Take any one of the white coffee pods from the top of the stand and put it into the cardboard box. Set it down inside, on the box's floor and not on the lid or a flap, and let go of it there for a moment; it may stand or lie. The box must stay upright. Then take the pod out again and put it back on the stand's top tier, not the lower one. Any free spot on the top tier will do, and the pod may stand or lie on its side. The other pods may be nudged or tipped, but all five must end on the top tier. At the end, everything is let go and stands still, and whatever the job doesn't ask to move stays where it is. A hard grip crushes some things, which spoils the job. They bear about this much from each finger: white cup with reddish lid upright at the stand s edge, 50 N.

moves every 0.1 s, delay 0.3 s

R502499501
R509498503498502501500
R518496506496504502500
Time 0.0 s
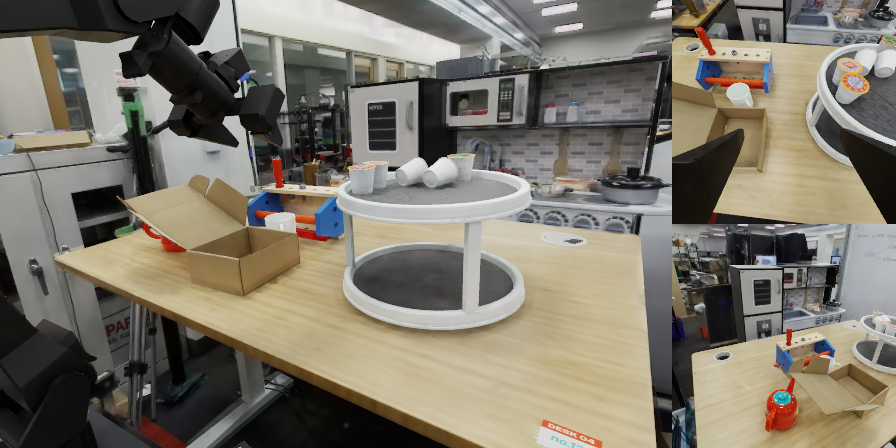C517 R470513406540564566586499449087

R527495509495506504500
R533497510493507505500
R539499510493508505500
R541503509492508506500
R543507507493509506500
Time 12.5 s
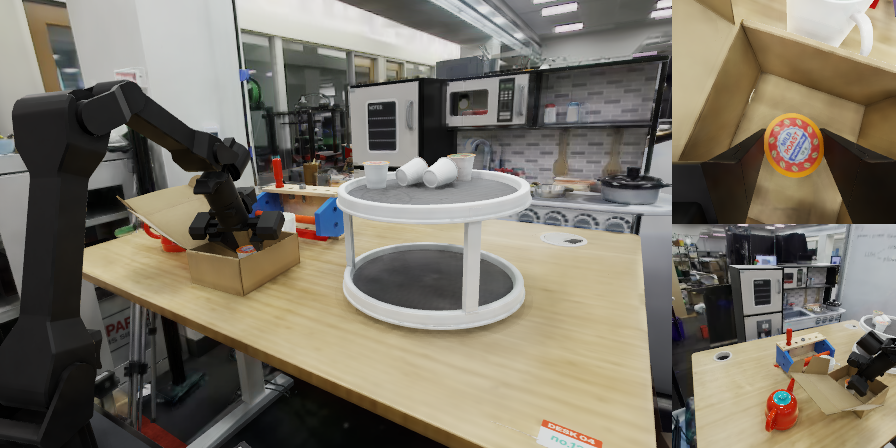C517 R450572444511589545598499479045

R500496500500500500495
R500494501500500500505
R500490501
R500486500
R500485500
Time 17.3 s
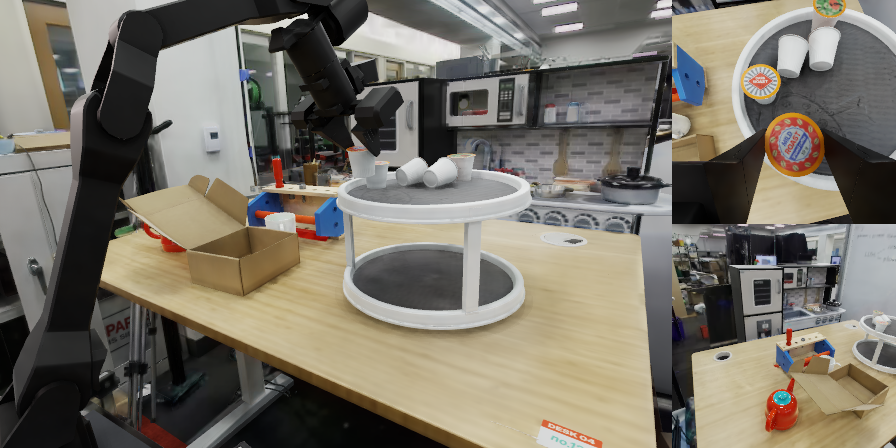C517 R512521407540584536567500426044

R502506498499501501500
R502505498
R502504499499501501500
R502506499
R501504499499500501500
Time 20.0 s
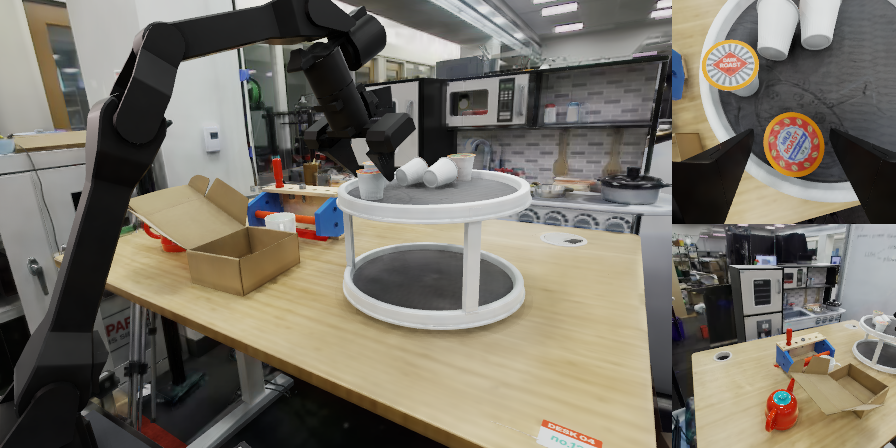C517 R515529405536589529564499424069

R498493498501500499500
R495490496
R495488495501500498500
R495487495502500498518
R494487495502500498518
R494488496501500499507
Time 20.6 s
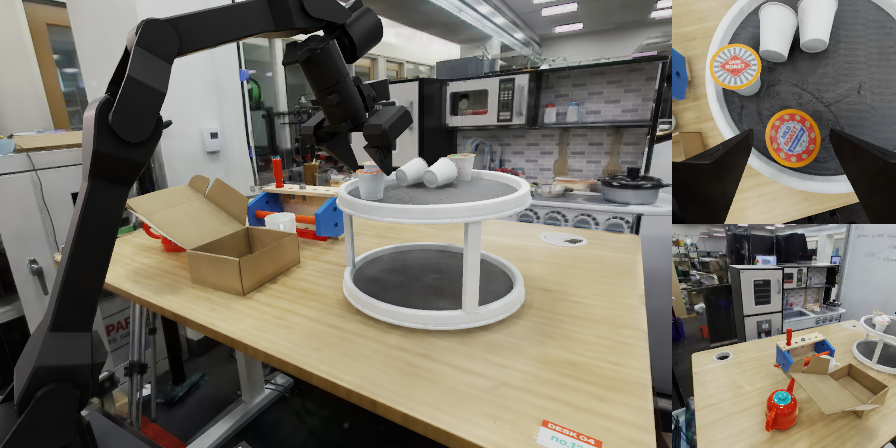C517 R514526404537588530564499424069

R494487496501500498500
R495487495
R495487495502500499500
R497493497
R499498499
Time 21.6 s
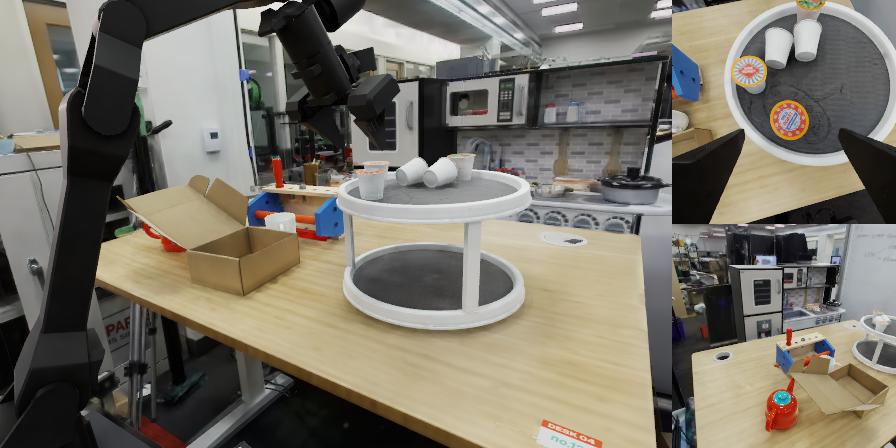C517 R510517401540585534564500423085

hold
hold
hold
hold
hold
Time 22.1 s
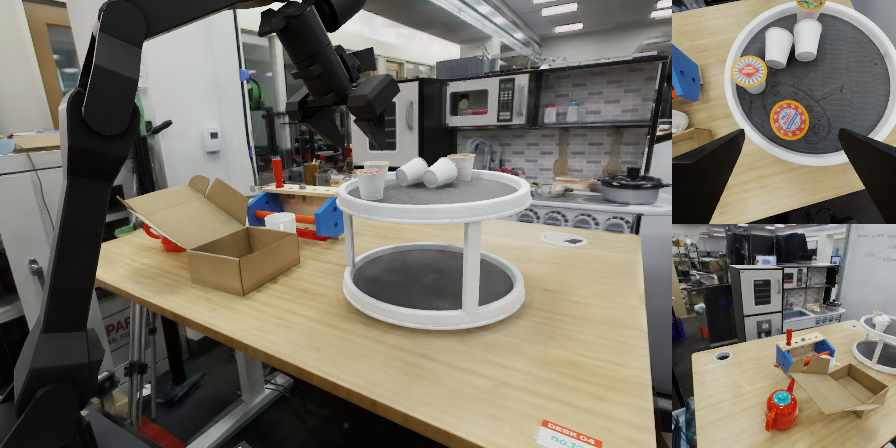C517 R510517401540585534564500423085

hold
hold
hold
hold
hold
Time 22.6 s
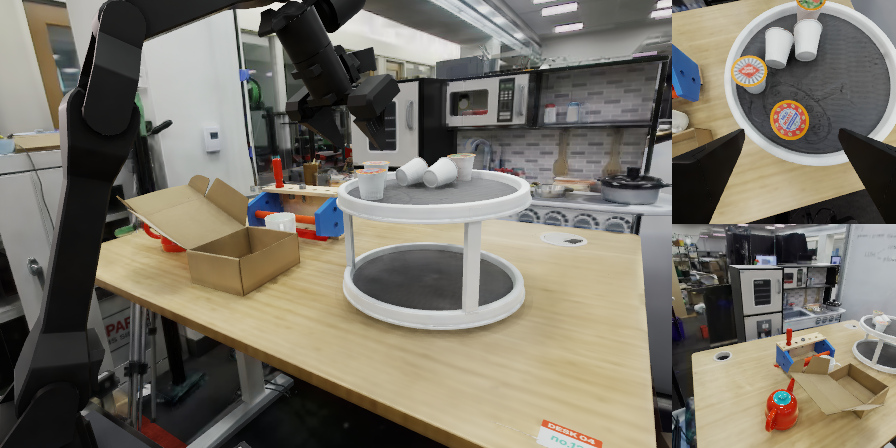C517 R510517401540585534564500423085

done
